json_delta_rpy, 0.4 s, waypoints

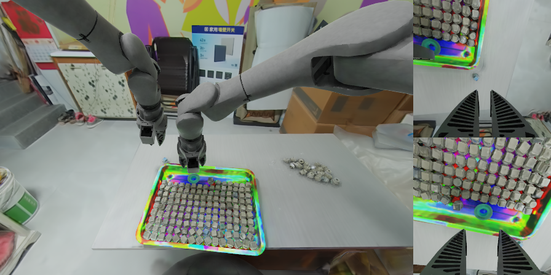R 534 85 121, 35 4 -94, -12 99 0, 67. L 587 242 198, 33 17 -93, -9 98 15, 25. Base. Camera 50 26 654, 78 0 -63, 0 -100 0

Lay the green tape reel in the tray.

{"right": {"position": {"x": -1.5, "y": -0.7, "z": 0.8}, "rotation": {"roll": 0.0, "pitch": 0.2, "yaw": 0.0}, "grip": 0.57}, "left": {"grip": 0.20}}
